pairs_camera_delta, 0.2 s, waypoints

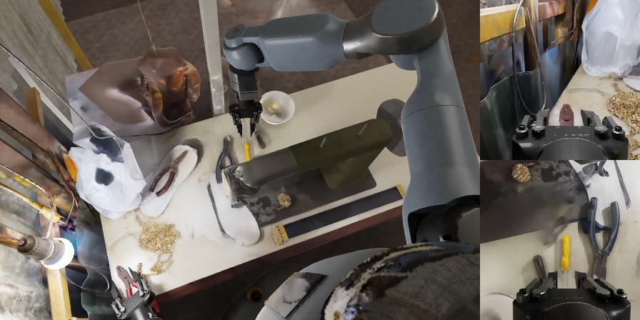R 19 -76 1008, 3 63 77, -99 9 -4, 25. L -305 302 867, -58 -42 70, 75 -60 26, 49. Camera 939, 0 -40 -92

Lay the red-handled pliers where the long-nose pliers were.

R: position x=+0 y=+0 z=+0 rotation rx=+0.0 ry=+0.0 rz=+0.1 grip=+1 | L: position x=+1 y=+4 z=+7 rotation rx=-0.1 ry=+0.0 rz=+0.0 grip=-1
